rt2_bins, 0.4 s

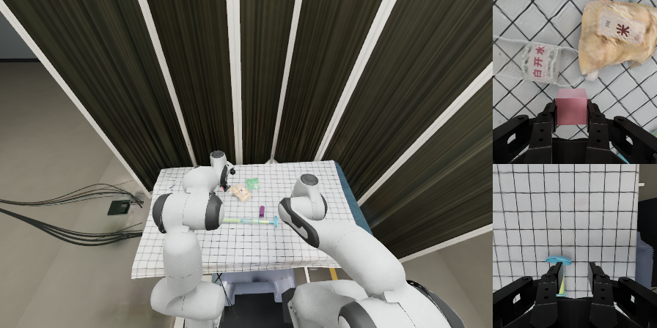R 365 -192 221, 0 1 -100, -100 2 0, 31. L 605 203 101, 0 0 -100, -68 -73 0, 29. Camera -53 49 1141, 64 0 -77, 1 -100 0

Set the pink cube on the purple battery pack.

0 128 128 128 128 128 128 162 112 95 135 127 129 126 254
